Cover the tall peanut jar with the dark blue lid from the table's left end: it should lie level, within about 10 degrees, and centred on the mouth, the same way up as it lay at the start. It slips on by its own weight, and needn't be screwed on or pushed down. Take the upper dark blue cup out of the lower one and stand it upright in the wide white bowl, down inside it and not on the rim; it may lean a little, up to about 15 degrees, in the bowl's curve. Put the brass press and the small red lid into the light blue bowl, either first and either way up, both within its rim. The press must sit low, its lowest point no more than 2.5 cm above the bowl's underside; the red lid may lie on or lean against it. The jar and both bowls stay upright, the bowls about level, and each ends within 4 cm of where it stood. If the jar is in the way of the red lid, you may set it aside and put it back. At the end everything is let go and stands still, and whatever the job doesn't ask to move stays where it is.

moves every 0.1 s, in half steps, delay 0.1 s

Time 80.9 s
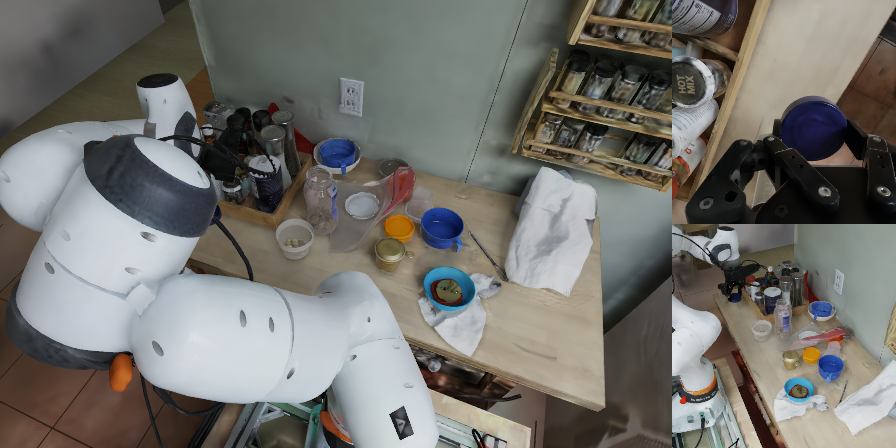C551 R424680405501600499505499400064e451569298

R563466486501506501490
R568464493
R579456499503506500490
R562466499
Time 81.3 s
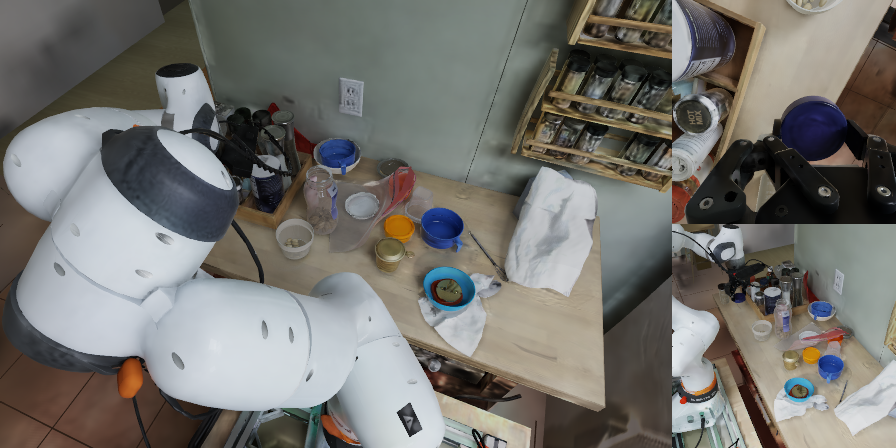C551 R434674404501600499501499400064e456564295

R564466503501504501490
R567464506500506500490
R579458510500508500490
R561466506
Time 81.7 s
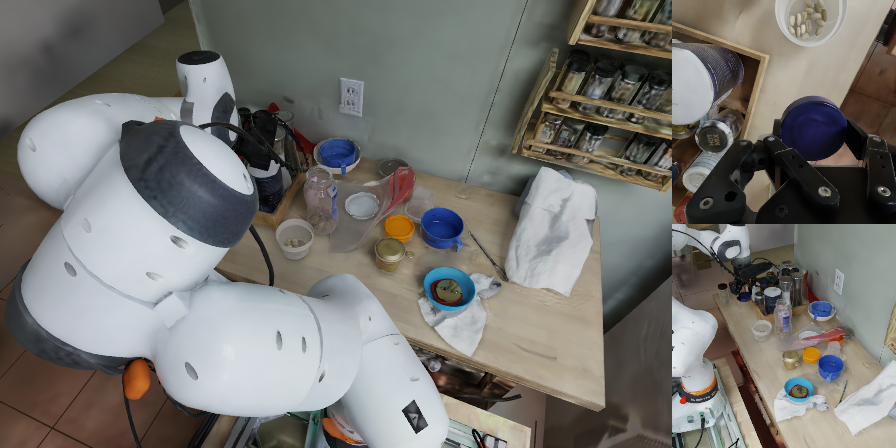C551 R444669406500600501495501400064e460561294

R564464509499504501490
R567462512499502499490
R577456516499504499490
R558466512e524484507
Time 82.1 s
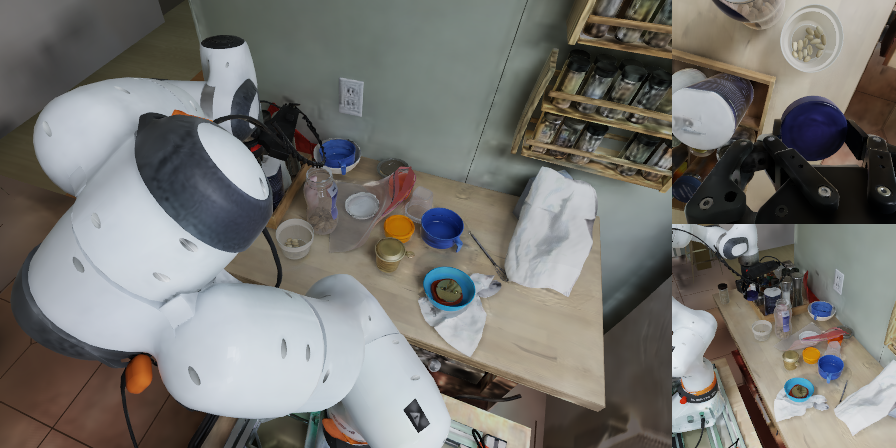C551 R454664408499600501490501401064e462559294

R560464516499502499490e524484512
R563464519499502499490
R574456524497504500490
R558464520
